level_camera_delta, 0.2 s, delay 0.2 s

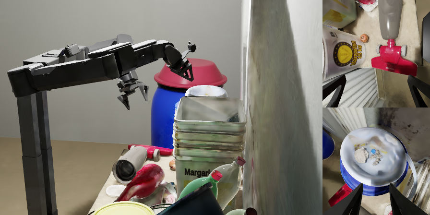R 115 460 1791, 58 77 26, 40 0 -92, 43. L -113 630 1964, 34 81 -48, -83 50 25, 99. Camera 882, 0 31 95, 100 0 0

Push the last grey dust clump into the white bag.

R496496506500498500502 L499501500500500501501
